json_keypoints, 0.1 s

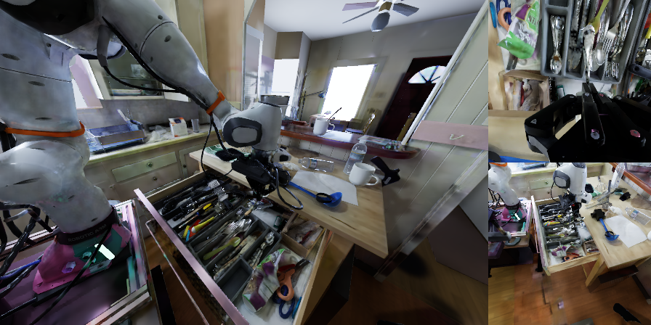R 494 -260 32, 0 0 -100, -19 98 0, 5. Camera 162 -539 405, 59 67 -46, 76 -65 3
{"arm": {"points": [494.5, -259.4, 151.8, 496.7, -272.0, 31.8, 491.9, -247.2, 31.8]}}

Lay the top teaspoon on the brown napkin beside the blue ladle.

{"arm": {"points": [519.5, -213.2, 201.9, 516.4, -224.5, 82.0, 511.9, -205.0, 82.0]}}
